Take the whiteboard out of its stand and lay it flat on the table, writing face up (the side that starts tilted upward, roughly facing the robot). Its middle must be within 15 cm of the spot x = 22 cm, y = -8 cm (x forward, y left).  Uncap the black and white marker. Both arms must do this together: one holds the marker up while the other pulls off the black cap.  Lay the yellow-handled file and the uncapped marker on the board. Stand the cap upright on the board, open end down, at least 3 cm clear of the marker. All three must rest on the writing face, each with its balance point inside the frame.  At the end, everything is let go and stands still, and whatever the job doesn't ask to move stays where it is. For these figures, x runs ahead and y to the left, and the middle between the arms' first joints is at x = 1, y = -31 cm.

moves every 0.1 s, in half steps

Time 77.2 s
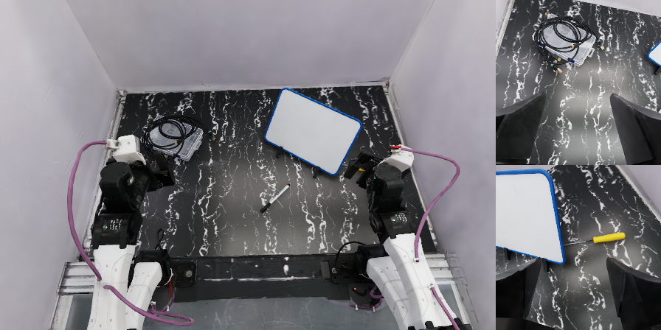C560 R587695366521533592593523471088 L432676356500537593598483507089

R496496506498490505500
R494492513495480508500
R487492528494468513495
R475486541496456517495
R460490560501446519492
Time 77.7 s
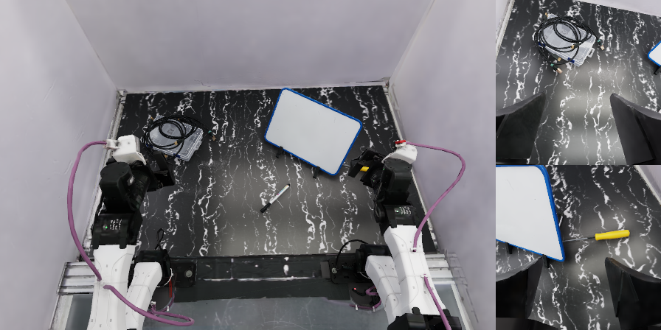C560 R588698369510542590593528476084 L432676356500537593598483507089

R454490571506440521500
R456492578513438523494
R463490580519438523500
R478490572527440522494
R490486564534440522500
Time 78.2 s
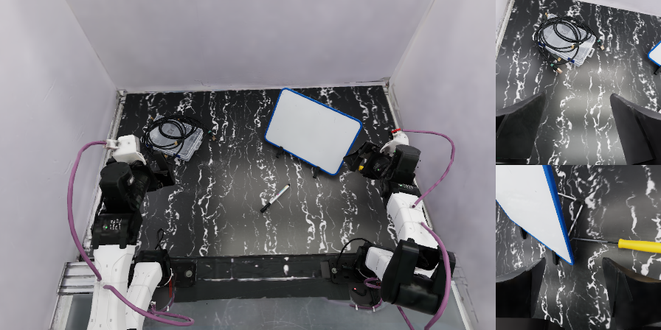C560 R585709380477547585589545499075 L432676356500537593598483507089

R500488545537440520494
R504488528537442520500
R500476517536452512500
R496472508536456510500
R496472501535460508500
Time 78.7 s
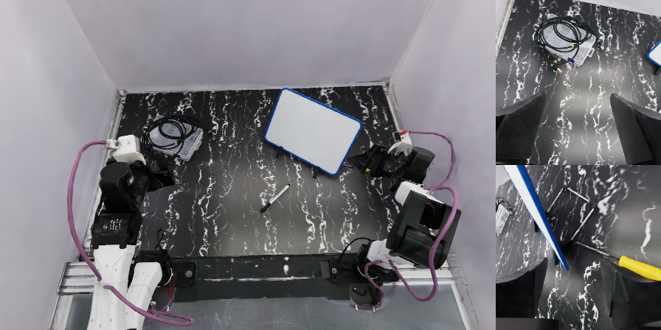C560 R587713384451532581578557525071 L432676356500537593598483507089

R501480497531462508500
R502486495526468507500
R498484494526468507493
R496484495527468509493
R496488495527466509495
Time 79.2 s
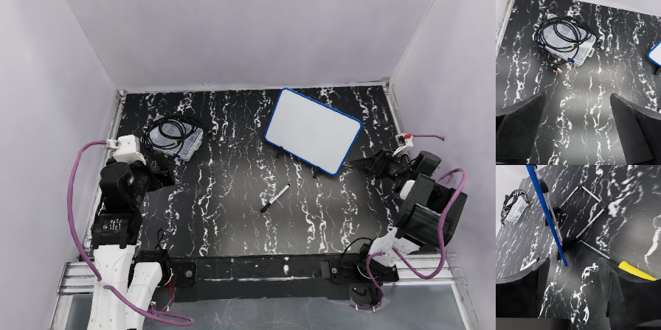C560 R588715383439522576569561538065 L432676356500537593598483507089

R496486495524472508500
R492482496524472506500
R490480497524474508500
R492480496520478508500
R495482498515484505500
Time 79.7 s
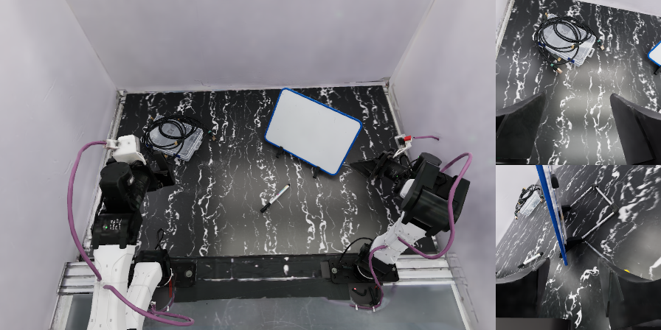C560 R587716383430512570561561551065 L432676356500537593598483507089

R496480495511490502500
R498480494509492501500
R498486494505494502500
R497490493503494503500
R498492494
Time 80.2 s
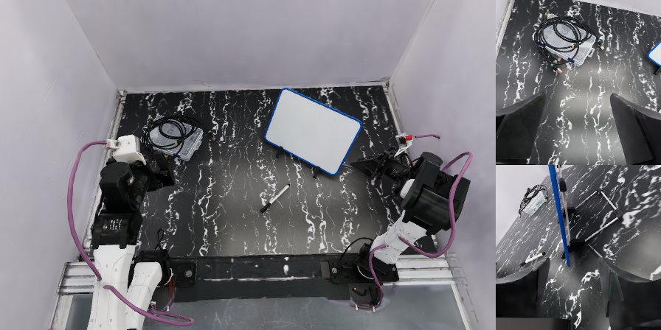C560 R587714383427509568559558555065 L432676356500537593598483507089

R499496496
hold
hold
hold
hold
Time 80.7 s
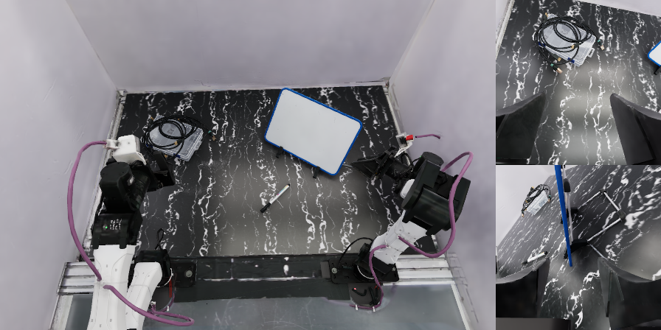C560 R587713383426508567558558557065 L432676356500537593598483507089

R486502507498492501489
R469502514496484501489
R455502521496476501481
R443502525498472501489
R440506522498472501482
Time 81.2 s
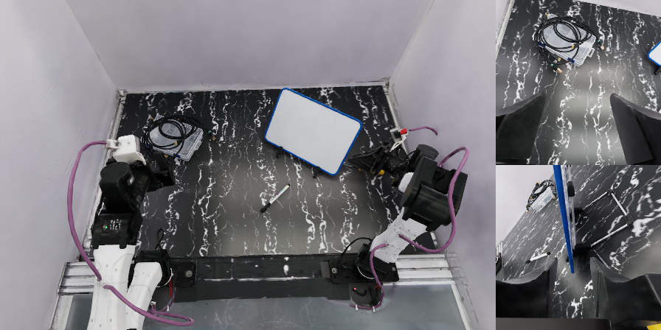C560 R582713386421508560552559561042 L432676356500537593598483507089

R443510519498474501490
R451508518497478499486
R455506517499480498493
R467504510499486498495
R478506504500490500500
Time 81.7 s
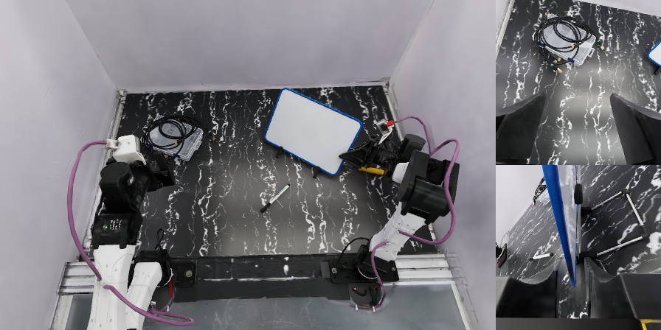C560 R575714390414508551545560566027 L432676356500537593598483507089

R487506499
R489504498
R489502500
R489500500
R489500500
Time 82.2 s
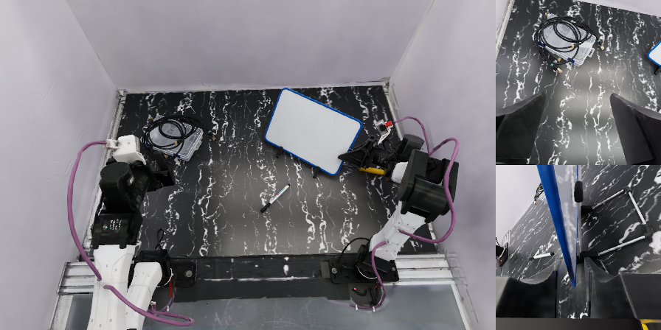C560 R575714389414508550544560567027 L432676356500537593598483507089

R492500501
R496502500500498500473
R500502500500500500473
R500502500500500500483
R503504501
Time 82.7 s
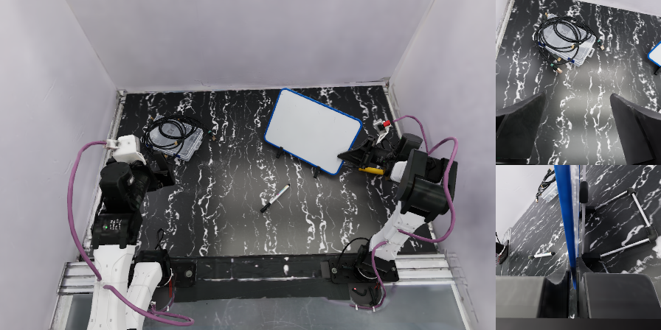C560 R574714389413508548543559568005 L432676356500537593598483507089

R503504501
hold
R505490507
R509476512
R509456514
R509438514
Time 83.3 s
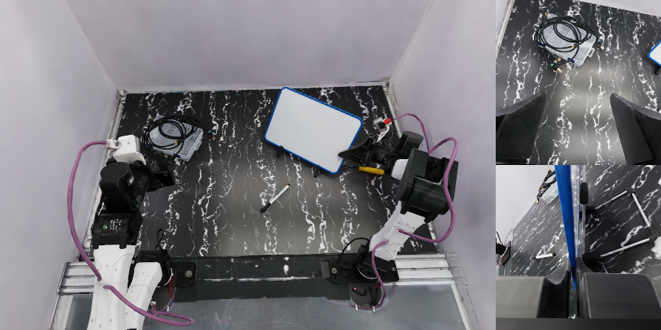C560 R574713390413508548542561567005 L432676356500537593598483507089

R507426506
R504416500506502498497
R503426497507502497497
R504442499507502497497
R504458499507500497497
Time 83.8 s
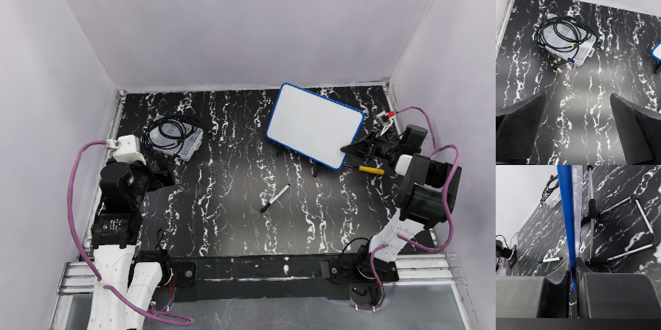C560 R574706391413509549543563564005 L432676356500537593598483507089

R504464500509500497497
R505462502511500496497
R505462502515500494497
R503462503516500496497
R503470501514498497497
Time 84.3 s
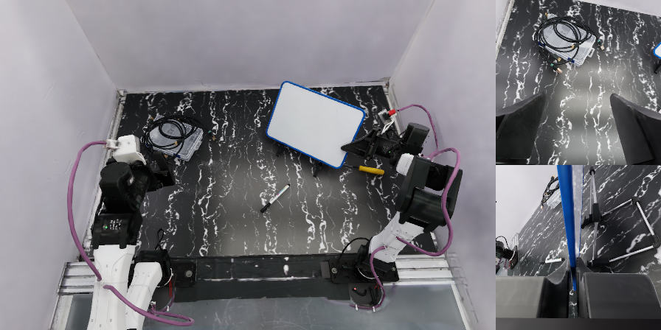C560 R574703391413509549544562565005 L432676356500537593598483507089

R501484502508498499497
hold
hold
hold
R499502496
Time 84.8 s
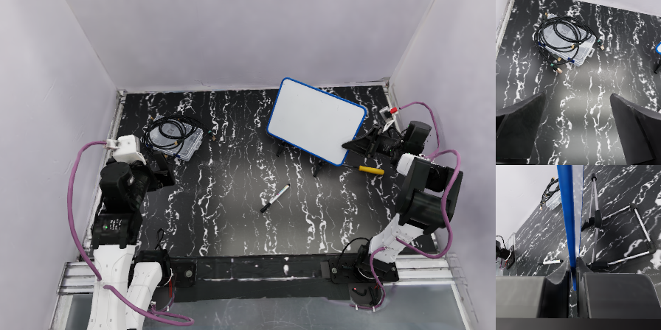C560 R575701391414509549544559567005 L432676356500537593598483507089

R499504496
R499504496
R499504498
R499506498
R500506500
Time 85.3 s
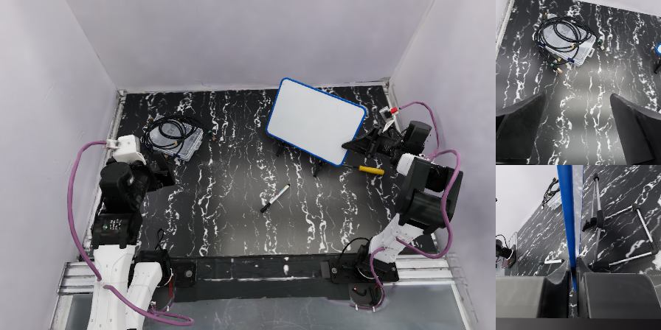C560 R574701391413508548543559568005 L432676356500537593598483507089

R500506500
R500506500
R487500488494496500497
R473496474488492502497
R451490461481486505497
R436478453479482506497
R416470452479478506497
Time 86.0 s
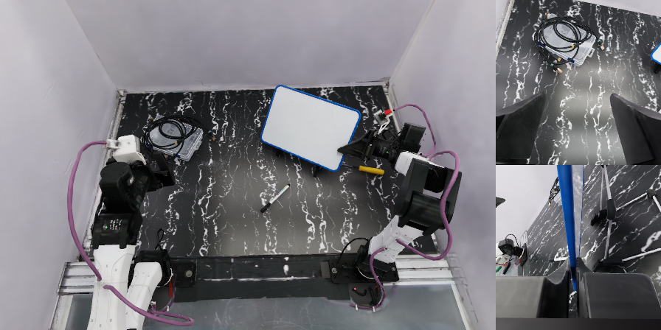C560 R569702387410510543538568563005 L432676356500537593598483507089

R409466455478478504497
R410472463478480504497
R410478470474482503497
R410486476473486502497
R408492481474488499497
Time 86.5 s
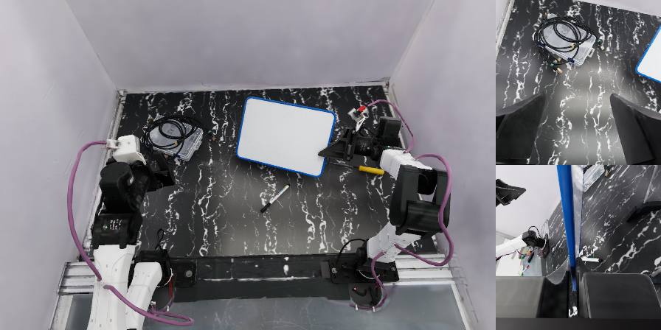C560 R551698381404511526525577558005 L432676356500537593598483507089

R413494485478492498497
R412496486477492496497
R412498488477494496497
R416500491479496495497
R415504495479496495497
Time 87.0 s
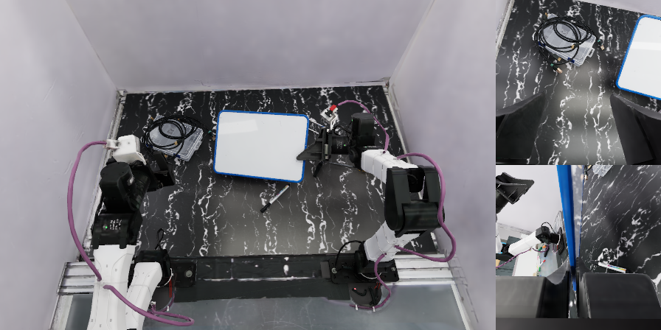C560 R533697376402514513519585550005 L432676356500537593598483507089

R416508497481496494497
R416514499481496494497
R413512500481496494497
R414508498483498494497
R413506496485498493497
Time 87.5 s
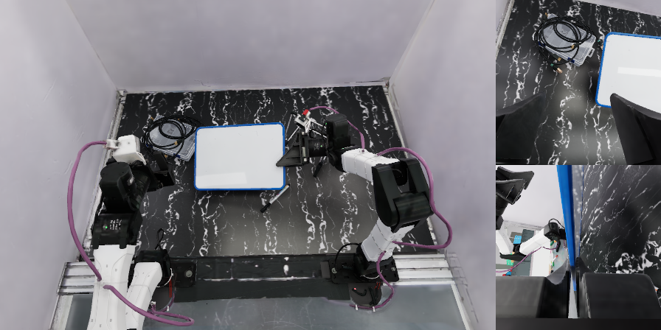C560 R517699371401517501516591538005 L432676356500537593598483507089

R414508492486498492497
R414510492487496494497
R414514487485496493497
R415516485485496493497
R418518479484496491497
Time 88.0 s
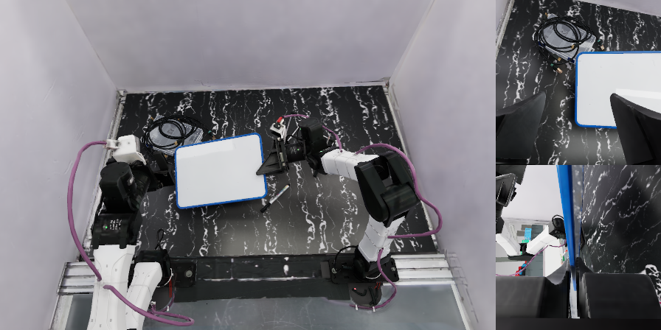C560 R502703364403520489517595526005 L432676356500537593598483507089

R421518476484494491497
R424522473481492490497
R427528470479490489497
R438538472475488486497
R447546473472486483497
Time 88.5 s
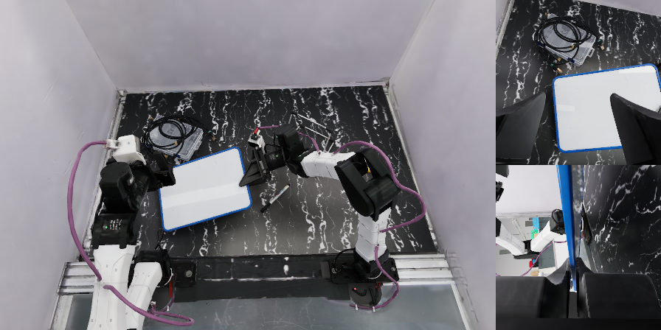C560 R489708357406523475520597515005 L432676356500537593598483507089

R464552484475488486497
R478556487479490491497
R489556489486494497497
R494554489493494503497
R495548491496496508497
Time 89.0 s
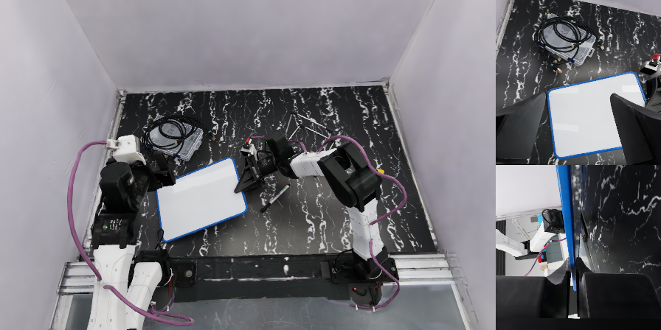C560 R486717356408523468522597506005 L432676356500537593598483507089

R497552491496498506497
R498542490
R499530492
R499520492
R499518492
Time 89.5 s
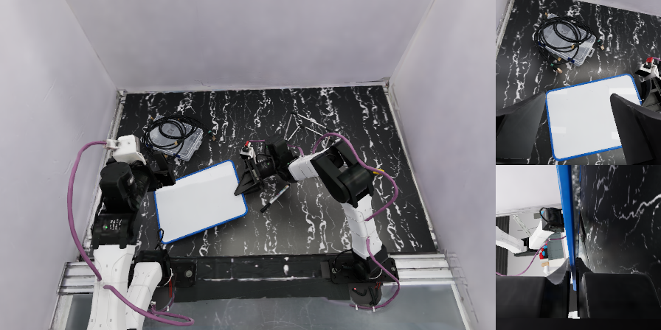C560 R485721355408519466518598506005 L432676356500537593598483507089

R499518492499504496514
R499518492499504496511
R498516494499502496509
R497514497
R496510501
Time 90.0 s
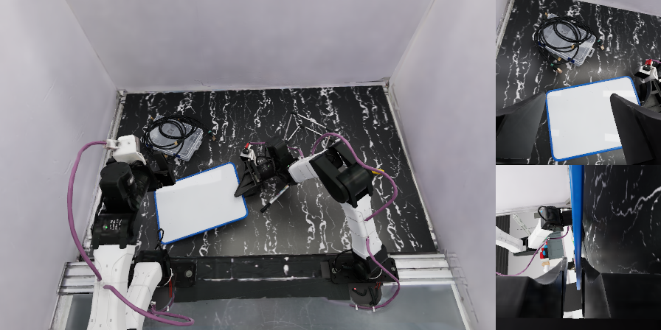C560 R486722354408519466518598505015 L432676356500537593598483507089

R497508503
R495506504502504493509
R494506502502504489509
R494508500503502484520
R492502501506500481513
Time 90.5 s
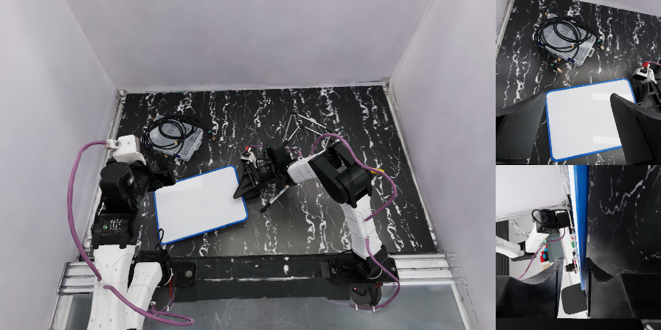C560 R485726353409525467525597502032 L432676356500537593598483507089

R489492504510500481523
R489488504512500481514
R493486503512500481523
R493480503513498482513
R493474503513498484522
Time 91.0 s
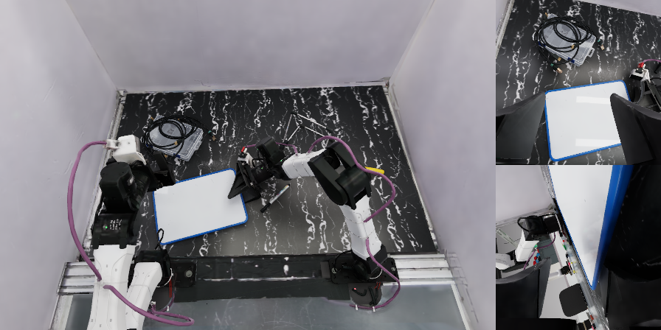C560 R483729353413537467538592505064 L432676356500537593598483507089

R494476502513500482513
R498478501513500482520
R503488501513500478511
R515490505512500476512
R529498509512502474505
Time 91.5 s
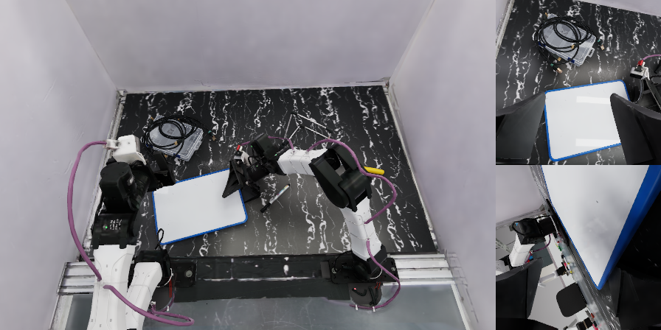C560 R482727353418546467546588509086 L432676356500537593598483507089

R545496513512502474500
R559496514511502472500
R565478514509502473500
R571462518508502476500
R569442519508502480500
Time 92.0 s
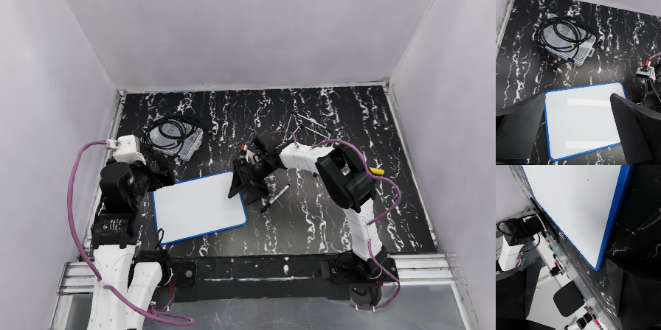C560 R489727354425558468558581511088 L432676356500537593598483507089

R560424518510502486500
R541428513509500495500
R528442507507500497500
R518460504
R515472505
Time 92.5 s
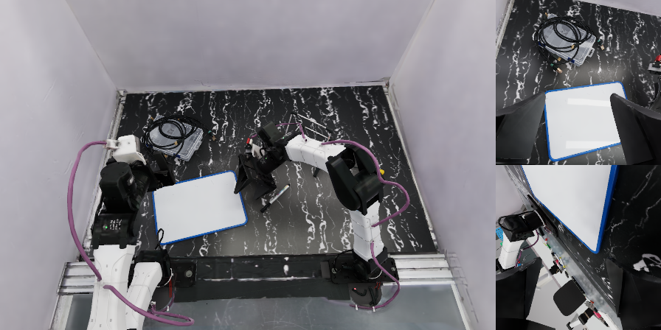C560 R494721355428563469562577512088 L432676356500537593598483507089

R512472508505500502500
R511470511508500504500
R508470510508500504500
R505472509506500504500
R502482506
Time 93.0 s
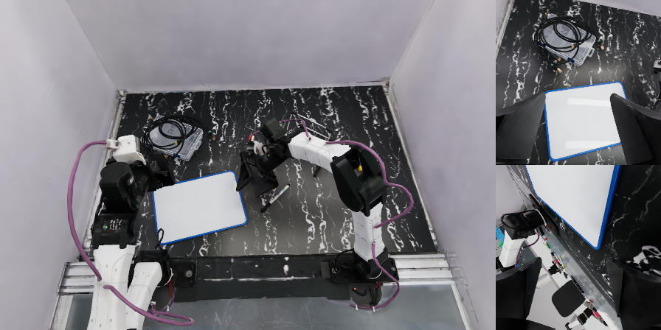C560 R495717356428563471561577515088 L432676356500537593598483507089

hold
R501506497
R499508498
R499508498
R499508498
R499508498
R499508498
R499508498
R499508498
R499506498
R499506498
R499506498
R499506498
R499506498
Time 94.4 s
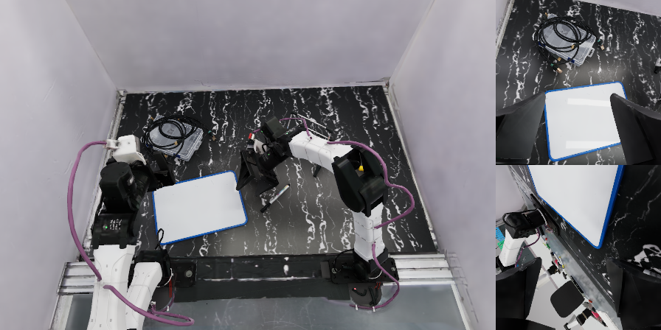C560 R495717356428563471561578515088 L432676356500537593598483507089

R499506498
hold
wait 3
R513494501510494498500
R527486505522486496500
R552482508530480493493
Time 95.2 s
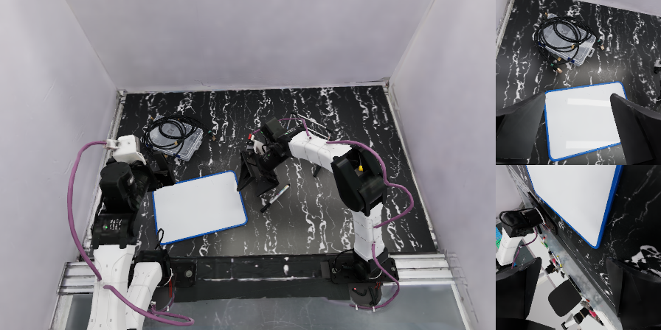C560 R496718356429563470561577518087 L432676356500537593598483507089

R575474517538476492493
R588468525542478493492
R598460528545478494500
R599458525543478495495
R601462520540476494500
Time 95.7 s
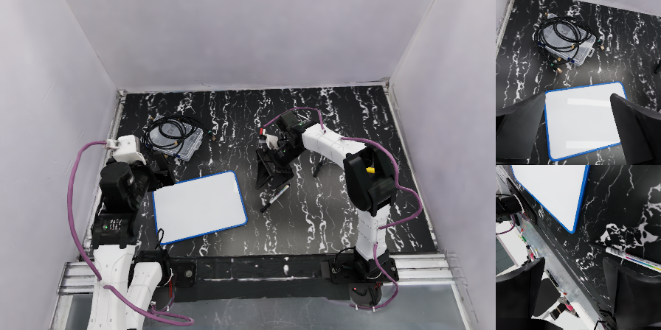C560 R511716360433569474560571537078 L432676356500537593598483507089

R602470517535478491500
R604474517533478490500
R604474515533478490500
R604472515531478493500
R603470513531478493494
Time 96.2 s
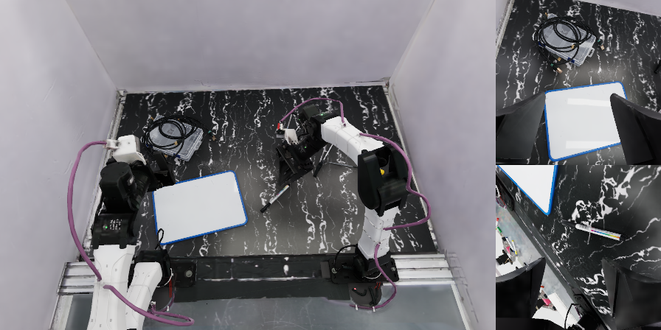C560 R528716365436574478557565550076 L432676356500537593598483507089

R603472513531480491494
R603474513529480491493
R602474511529478491500
R602474511528478490500
R602474511528478490500
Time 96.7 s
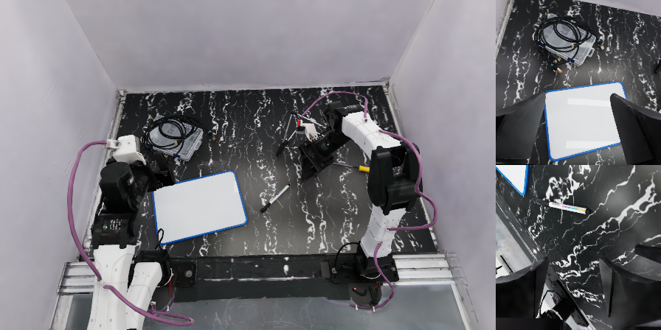C560 R547716369439577483554556562069 L432676356500537593598483507089

R600472512528478490500
R600472512526478490500
R600474512526478490495
R600476512526478488495
R600482510524476489494
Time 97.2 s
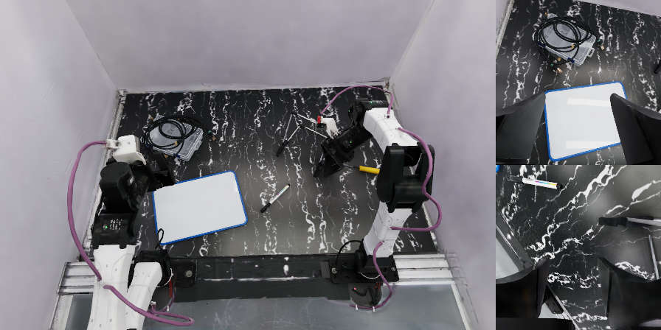C560 R563715374441580490551547572064 L432676356500537593598483507089

R601484507521476488500
R599488508521476488500
R600494505519476489500
R598502504517476489495
R598504504515476488495
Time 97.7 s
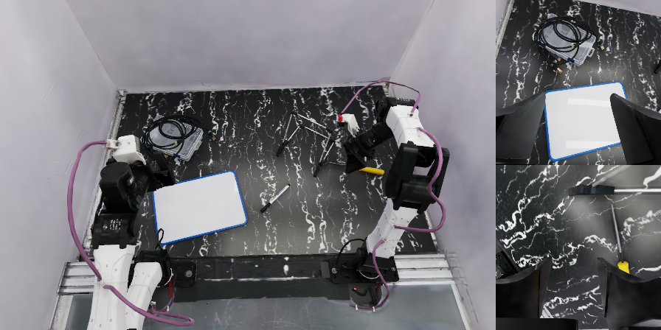C560 R580715378444583498546534582059 L432676356500537593598483507089

R596506507517476487494
R595506508517474487500
R595508508519474489495
R588510506519474489500
R566506501515476490500
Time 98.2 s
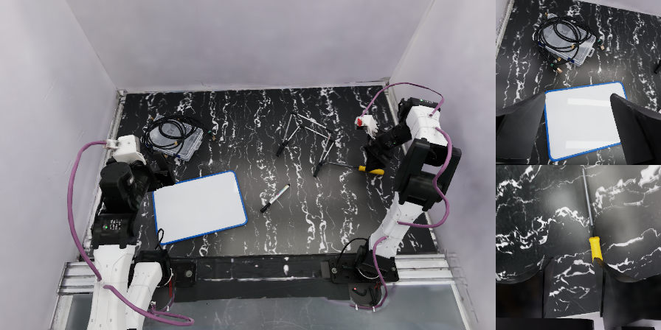C560 R597718381446584503540522589052 L432676356500537593598483507089

R554508501515476490500
R546508504517476489500
R544510505517478489500
R541512502513482489500
R533512496507486491500
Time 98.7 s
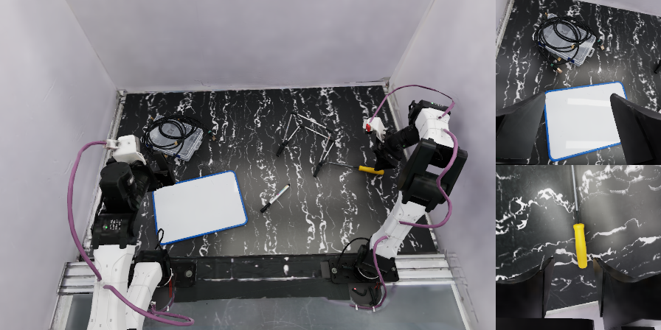C560 R604719384449585509532509594052 L432676356500537593598483507089

R522516492505486492493
R519518489504486492493
R519520487504488492494
R519518489506488493500
R519518489508488493500
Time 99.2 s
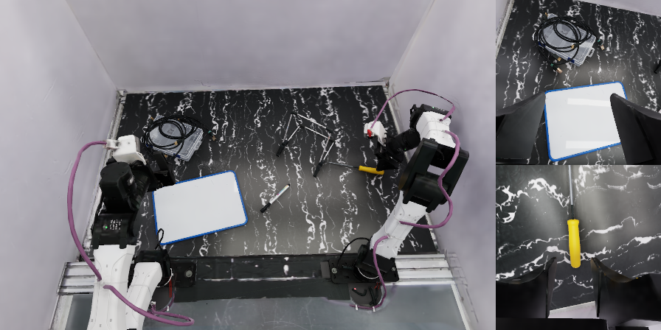C560 R606723385449585511527503596045 L432676356500537593598483507089

R515510490506490493500
R511502489502492493500
R507494491500494494500
R507492489498496494500
R506492487498496494500
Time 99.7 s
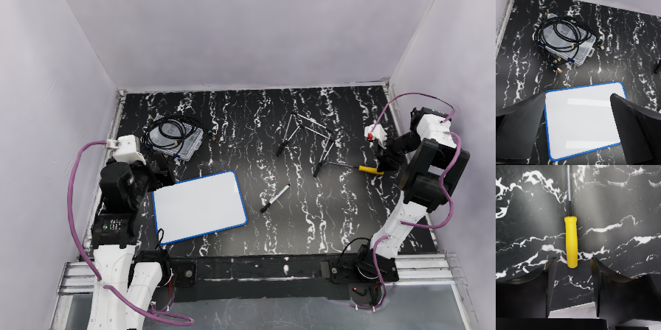C560 R608725385450586513524500597045 L432676356500537593598483507089

R505492485496496495500
R505492485497496497500
R503492486
R502490489
R502490493
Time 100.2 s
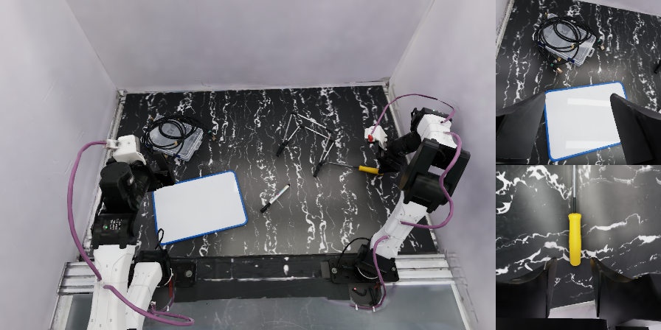C560 R608725384451586510522501597045 L432676356500537593598483507089

R499490498
R501492502
R501492504
R502492506
R500492506
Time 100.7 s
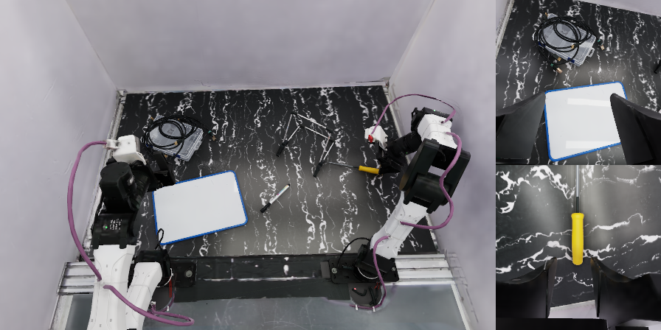C560 R608724383451586510522502597045 L432676356500537593598483507089

R500496504
R500498504
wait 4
R491514505
R479530508
R472544510
R466556506
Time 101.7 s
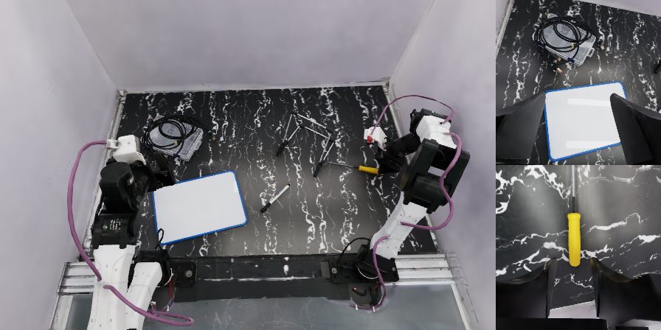C560 R608726384452587511523500597045 L432676356500537593598483507089

R462554508
R467552508
R472546506
R475544503
R479536501
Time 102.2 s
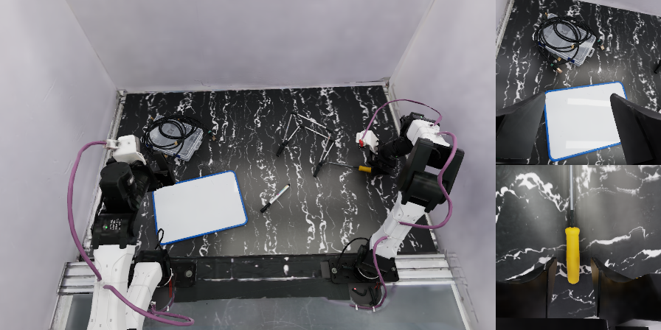C560 R604732385452587512522499597045 L432676356500537593598483507089

R480530499
R482526496
R483526494495500504500
R482526492493500505500
R482524492493500505500
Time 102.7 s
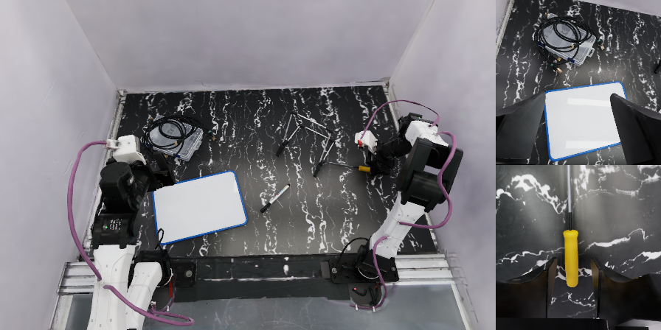C560 R603733386453587513523498597045 L432676356500537593598483507089

R485522493493500505500
R489518493495500504500
R494514496497500503460
R497512497497500503460
R497506499499500503469
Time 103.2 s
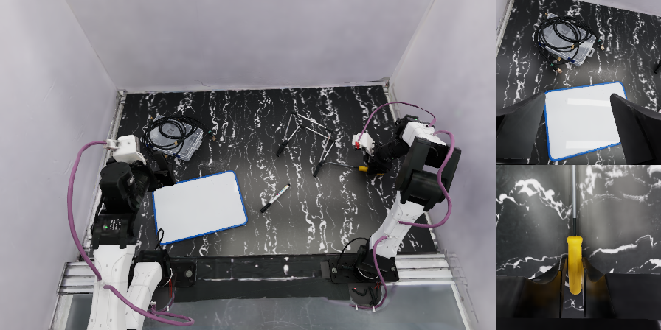C560 R602735385452587511523500597019 L432676356500537593598483507089

R498504501499500503483
R498504501499500503483
R498504501499500503483
R498478501
R498454501
R499434503
R501418502
R500430500
